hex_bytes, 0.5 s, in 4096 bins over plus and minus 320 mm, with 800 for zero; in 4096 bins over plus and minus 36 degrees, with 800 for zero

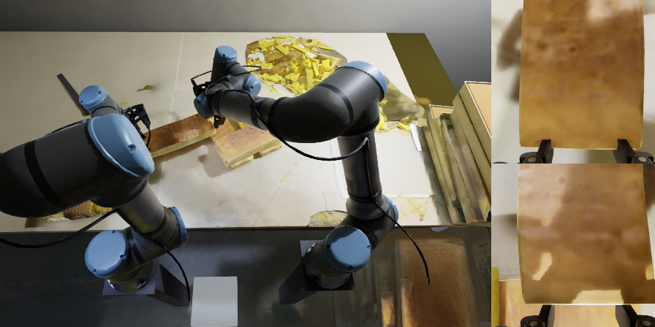R -118 911 742, -23 97 -12, -44 0 90, 58. L -366 908 617, 23 97 11, 44 0 -90, 58. Camera 988, 2 86 51, 100 -2 0

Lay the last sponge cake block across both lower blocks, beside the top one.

74D80C7D180B7F07D555A8B280B83080A8027D657A
